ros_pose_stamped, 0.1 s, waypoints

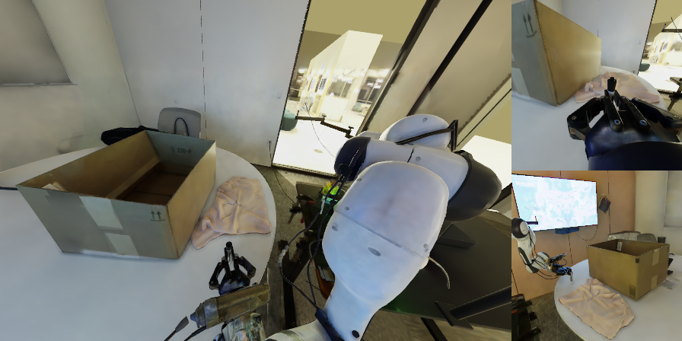R 508 291 81, 43 -90 -9, -90 -43 0, 16. Camera 454 536 553, 4 -85 -53, -98 -13 14
pose: {position: {x: 0.5084, y: 0.2912, z: 0.0808}, orientation: {x: 0.623, y: -0.393, z: 0.571, w: 0.361}}
gripper: {position: 0.0161}

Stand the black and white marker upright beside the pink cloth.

pose: {position: {x: 0.5048, y: 0.2887, z: 0.0768}, orientation: {x: 0.623, y: -0.400, z: 0.567, w: 0.362}}
gripper: {position: 0.0573}
